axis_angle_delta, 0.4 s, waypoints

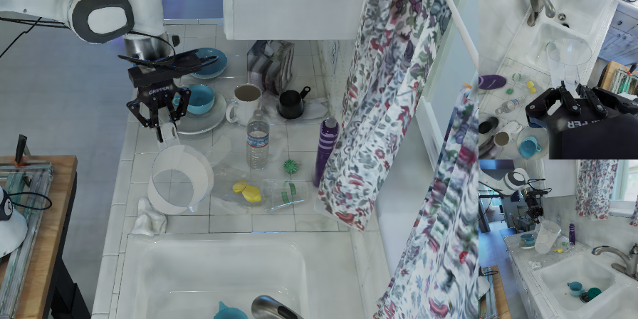R 456 37 336, 14 -37 -92, -92 -40 2, 30. Camera 601 -781 1174, 1 66 -75, 100 -2 -1

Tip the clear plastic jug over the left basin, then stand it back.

position: -1.9 4.0 -4.0; rotation: -0.80 -0.49 0.36 16.0; gripper: 0.0
